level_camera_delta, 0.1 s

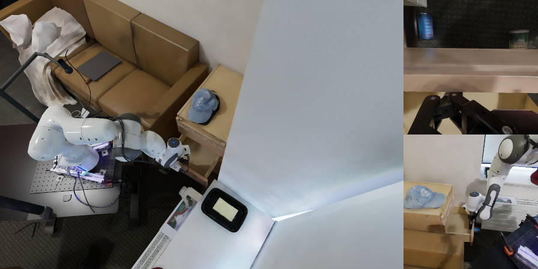R -154 1513 550, 1 100 2, -84 0 54, 85. Camera 1258, 0 89 45, 100 0 0

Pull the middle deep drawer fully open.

R477492462493500505499
